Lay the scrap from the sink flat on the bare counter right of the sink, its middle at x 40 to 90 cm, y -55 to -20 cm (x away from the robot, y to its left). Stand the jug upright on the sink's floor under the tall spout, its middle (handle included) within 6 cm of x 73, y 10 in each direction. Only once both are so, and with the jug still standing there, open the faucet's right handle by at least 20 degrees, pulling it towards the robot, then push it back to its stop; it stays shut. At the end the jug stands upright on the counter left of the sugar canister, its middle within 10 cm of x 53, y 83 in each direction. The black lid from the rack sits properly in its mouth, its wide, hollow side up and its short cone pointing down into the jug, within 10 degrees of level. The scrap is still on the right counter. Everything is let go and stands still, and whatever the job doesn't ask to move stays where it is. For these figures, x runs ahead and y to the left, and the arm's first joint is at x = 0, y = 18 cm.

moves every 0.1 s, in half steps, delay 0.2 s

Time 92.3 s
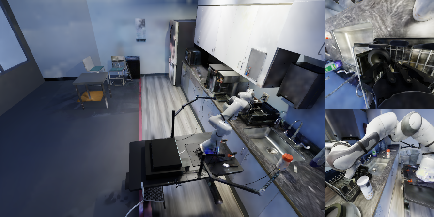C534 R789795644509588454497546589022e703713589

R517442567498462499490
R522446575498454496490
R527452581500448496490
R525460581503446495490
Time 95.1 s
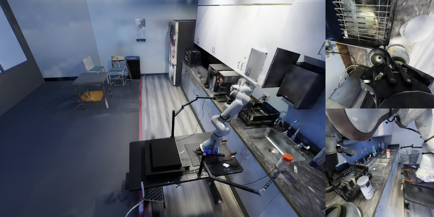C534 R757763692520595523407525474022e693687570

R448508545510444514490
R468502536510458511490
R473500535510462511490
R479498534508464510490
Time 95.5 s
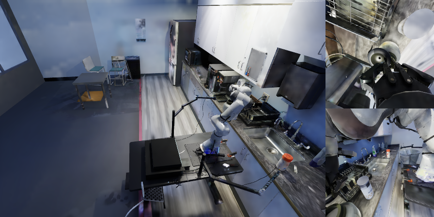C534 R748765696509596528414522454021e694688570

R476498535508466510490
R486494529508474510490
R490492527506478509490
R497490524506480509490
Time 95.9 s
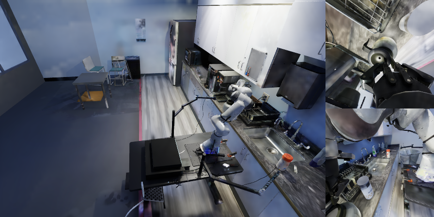C534 R743767699502595530421520442021e696689570

R497490524506480509490
R498488522506480509490
R501488522506482509490
R501488522504482509490
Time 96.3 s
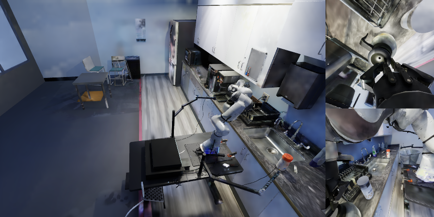C534 R740767701499595532426520436021e697691570

R499490521504484509490
R503488518504488509490
R509488515505490508490
R513486513503494507490
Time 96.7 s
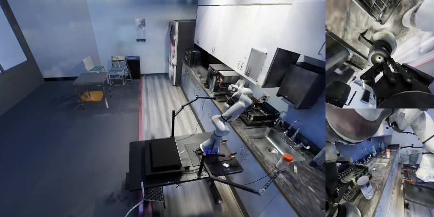C534 R737768702495595532430520431021e698692570

R514486511503494507490
R514484511503496507490
R514484511503496507490
R517486511501498506490
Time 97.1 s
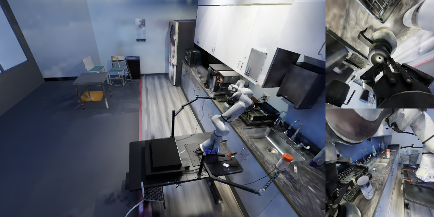C534 R737768703494594532431519430021e699693571

R515488510
R511490509
R505494508
R501496506
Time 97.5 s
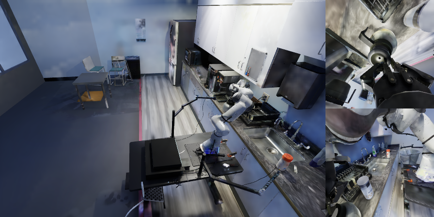C534 R739766704491594533431518430021e700694571

R500500500
hold
R503502495
R503502495
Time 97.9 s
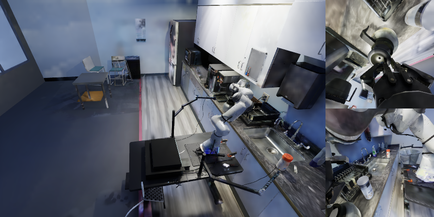C534 R739766705490594533432518429021e700695572

R503502495
R503502495
R502502497
hold
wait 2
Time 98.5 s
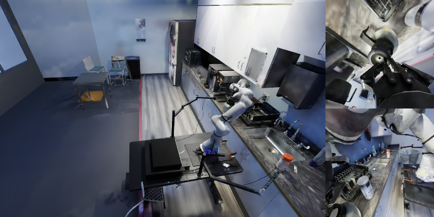C534 R739766704491594533431518430021e700695572

R498506496504500500490
R499512494507500500490
R499522494509500501490
R500530493511500502490
R500528493511500502490
R501526494509500501490
R505518492508500503490
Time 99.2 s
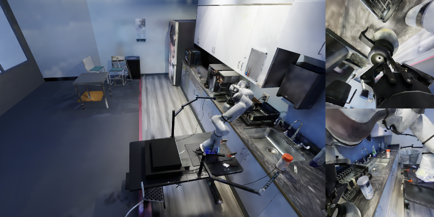C534 R740770703491593535431519431021e701695571

R508510491506498501490
R508508491504498500490
R510508492
R506510494500498496490
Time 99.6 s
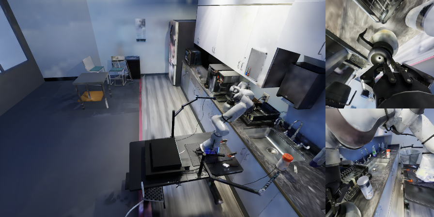C534 R741772702491593536430519431021e702695569

R502514497498498492490
R500518500494498487490
R498520503490498482490
R498518503488500481490
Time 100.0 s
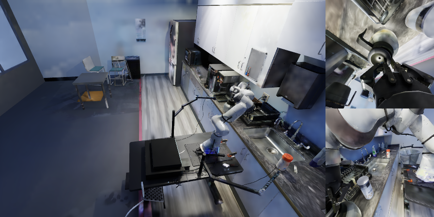C534 R740773702492594534431520430021e701695570

R498512503490502482490
R500506504491502485490
R502504501493502489490
R502504501495502492490
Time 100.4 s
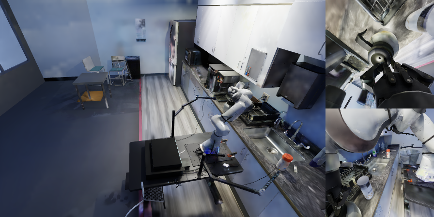C534 R740775703498595530433521429021e699694572

R502504501496502495490
hold
hold
hold
